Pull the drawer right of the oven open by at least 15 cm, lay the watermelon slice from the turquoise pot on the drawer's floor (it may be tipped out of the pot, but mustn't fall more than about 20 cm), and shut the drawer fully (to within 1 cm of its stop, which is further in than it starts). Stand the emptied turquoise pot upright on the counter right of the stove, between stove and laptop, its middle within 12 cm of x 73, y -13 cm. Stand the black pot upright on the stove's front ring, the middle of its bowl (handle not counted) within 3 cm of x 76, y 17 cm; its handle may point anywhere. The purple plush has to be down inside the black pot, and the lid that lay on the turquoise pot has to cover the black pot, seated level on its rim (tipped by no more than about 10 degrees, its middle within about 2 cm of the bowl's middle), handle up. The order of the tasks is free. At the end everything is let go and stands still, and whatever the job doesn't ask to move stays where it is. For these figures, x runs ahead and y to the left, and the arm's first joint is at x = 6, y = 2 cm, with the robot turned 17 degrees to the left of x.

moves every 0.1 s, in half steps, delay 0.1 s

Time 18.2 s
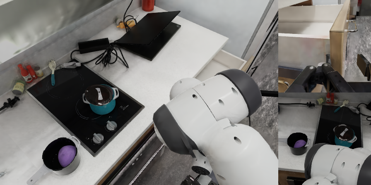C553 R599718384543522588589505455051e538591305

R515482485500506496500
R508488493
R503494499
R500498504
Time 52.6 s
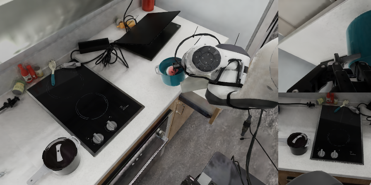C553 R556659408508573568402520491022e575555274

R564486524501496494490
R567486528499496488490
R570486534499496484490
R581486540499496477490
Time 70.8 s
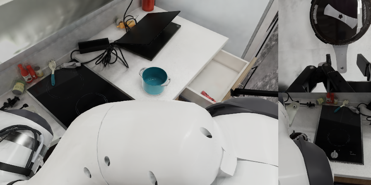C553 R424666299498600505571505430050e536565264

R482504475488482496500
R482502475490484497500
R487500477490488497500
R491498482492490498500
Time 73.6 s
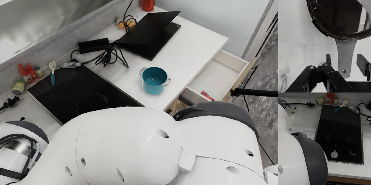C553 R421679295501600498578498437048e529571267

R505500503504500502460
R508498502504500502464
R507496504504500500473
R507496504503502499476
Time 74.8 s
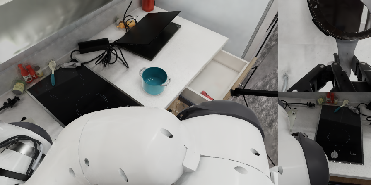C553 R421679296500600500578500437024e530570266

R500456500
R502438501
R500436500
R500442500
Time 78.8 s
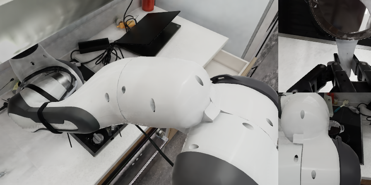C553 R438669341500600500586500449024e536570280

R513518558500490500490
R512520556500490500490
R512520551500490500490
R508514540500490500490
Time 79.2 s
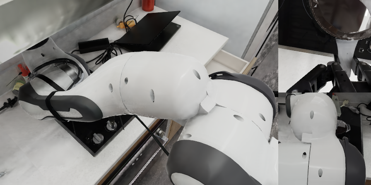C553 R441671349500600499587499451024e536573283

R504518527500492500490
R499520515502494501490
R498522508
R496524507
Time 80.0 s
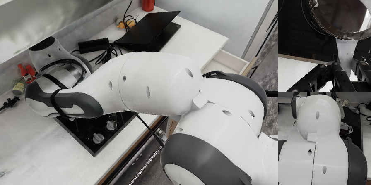C553 R442676353501600498588498452024e535575286

R495512509503496504490
R495508509504496505490
R495504509504496505490
R495504509504496505490
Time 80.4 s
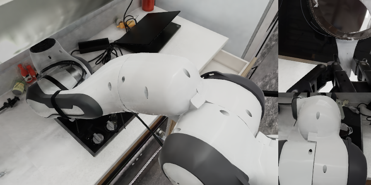C553 R442678353501600498588498452024e534576287

R498504508504496502490
R499506506
R502506505
R503504504
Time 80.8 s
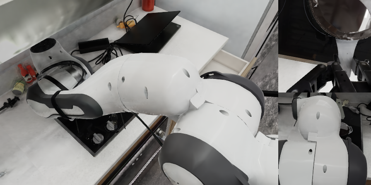C553 R441678353500600499588499453024e534576287

hold
hold
hold
hold
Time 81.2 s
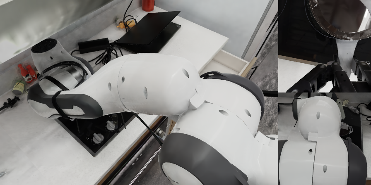C553 R441678354500600499589500454024e534576287

hold
hold
hold
hold
R501498498500500500526
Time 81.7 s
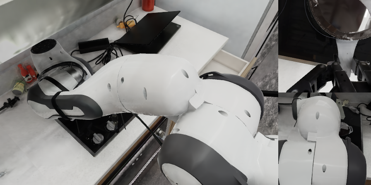C553 R441678354500600500589500454024e534576287

R501498498500500500526
R501498498500500500526
R501498498500500500517
R503498499500500500509
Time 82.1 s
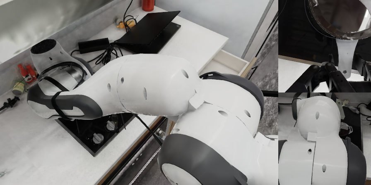C553 R441678354500600500589500454046e534576287

hold
hold
hold
hold
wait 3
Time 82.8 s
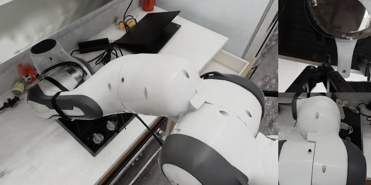C553 R442678354500600500589500454050e535576286

R499486502
R499470502
R499442502
R500420500
R522446491510502489500
R541482485522506480500
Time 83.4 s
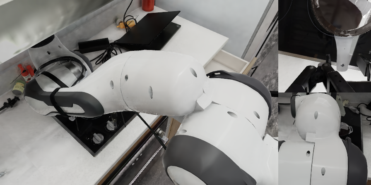C553 R442671354500600502589501454050e536573284

R559518474533510472500
R569538466537512467500
R574538466542512470500
R580532472545512474500
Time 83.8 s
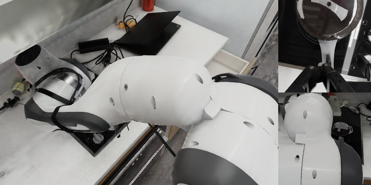C553 R450672352514597517588496453050e537570279

R587522480546512477500
R591516484547512479500
R595510491549510480500
R596508493549508483500
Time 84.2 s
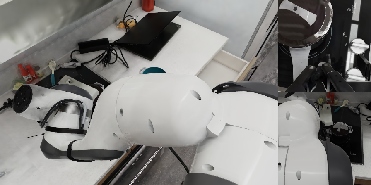C553 R462677350529587539586494449050e538566273

R598506499549506485500
R600502502549504485500
R578496502537504490500
R579492505536504492494
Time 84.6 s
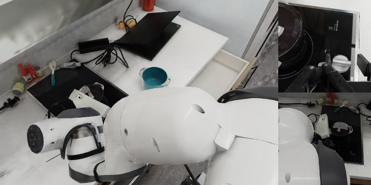C553 R476679350537572558585498448050e541563268

R582490511536504492494
R577488513536504492494
R583492514536502492495
R585492515537500494500
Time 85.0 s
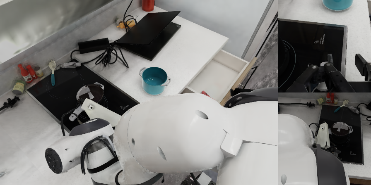C553 R489681351540560569586501449044e543562266

R590492517538500493500
R563488513529500497500
R562490514528500499500
R565488518528498499500
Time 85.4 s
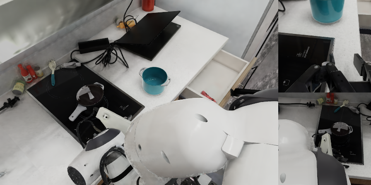C553 R501683353542548577587503451039e544561266

R578492523530498498500
R562490519525500499500
R562494519524500501491
R566494521524498501491
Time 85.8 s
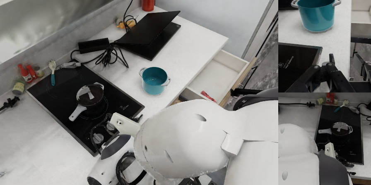C553 R513684355541539582588506453038e545560266

R576496523524498501495
R560494520520498501500
R561498521517498502496
R564498524516498504495
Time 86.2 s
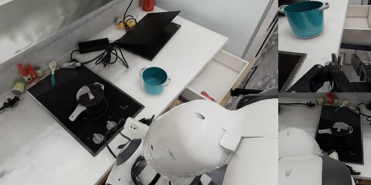C553 R524687356540532586589507455031e545560267

R576502528516498504500
R560498527516500504500
R563502526513500505500
R563506526513500505500
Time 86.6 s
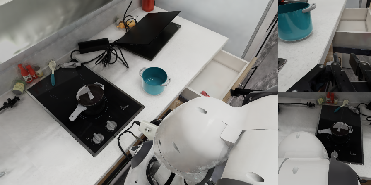C553 R535689357539529587590508457026e546560269

R574512527514498503500
R559508526512498504500
R560514527512498504491
R562518528512498504491
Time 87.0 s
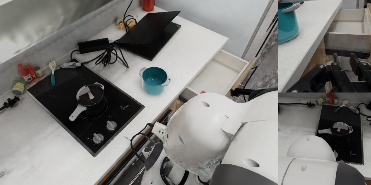C553 R547692358538528588591509459025e547561271

R573522529512498504495
R557518529511500501500
R560520529511498501495
R560522531511498501494
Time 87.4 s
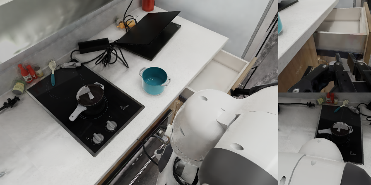C553 R558696359537527589591509460017e546562275

R571528532512496504500
R558520532512498504500
R560522531511498501495
R561526534511496501495
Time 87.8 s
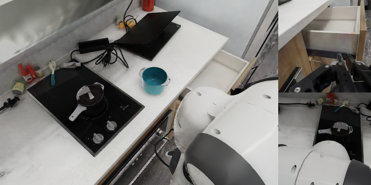C553 R568701359536527589592509461012e544566279

R570530534512496502495
R557524534512498502500e456554545
R561526538511498501495
R561528543511496501495
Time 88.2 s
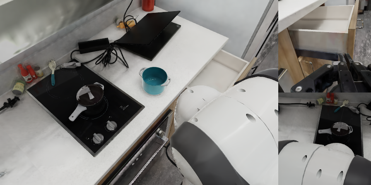C553 R579705359535526590592509461006e541570285

R571530550512494502500
R557526550512496502500
R560526558511496501500
R560524567509494500500
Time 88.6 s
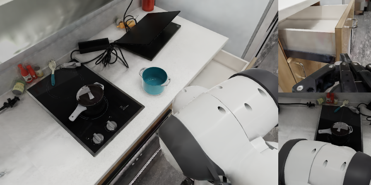C553 R589709361535526590592509462002e538577291

R569522576509494500498
R557518568508494502498
R558516575508494502498
R557512581508492502498
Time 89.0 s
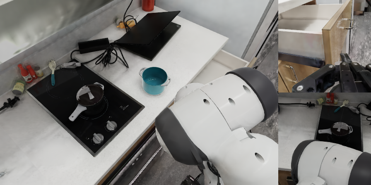C553 R599712366534526591593507463002e538583298

R564512590508492502498
R552510579508492502498e488562541
R522508570508492502498e475556526
R490508562507492504498
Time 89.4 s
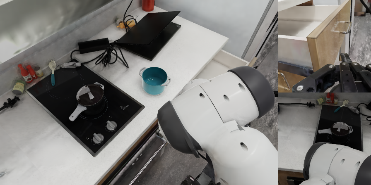C553 R609713373532525591593507465002e539587303

R453510573507488504498
R431506586506486505498
R433504582506488505498
R431504586506488505498e463528492
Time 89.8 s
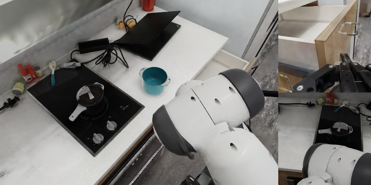C553 R604714379529524593595508469002e537590304

R427504588505488503498e463530492
R416502596507486504498
R403500605510484503498
R397500611510482503498
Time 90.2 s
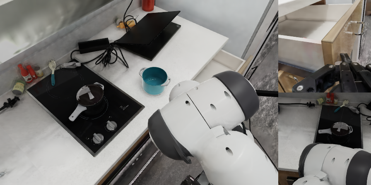C553 R598714385525525593595509472002e534590302

R402500607510484503498
R402500607508484502498
R400500606508484502498e470538500
R405500601508484502498e470540500
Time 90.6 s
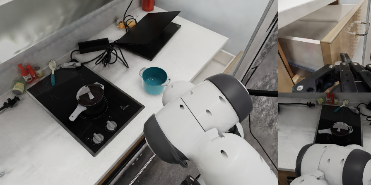C553 R587714395520524595597512477002e532592301

R402500602509484500498
R405500600507484499498
R412500592507486499498
R423500584507486499498
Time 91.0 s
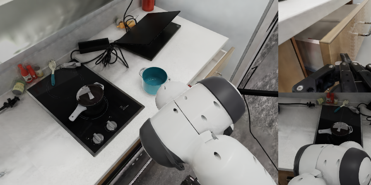C553 R577714404515523596597513482002e530594301

R432502575507488499498
R439502565507490499498e478540504
R445504559504492500498e477538501
R452504549504492500498
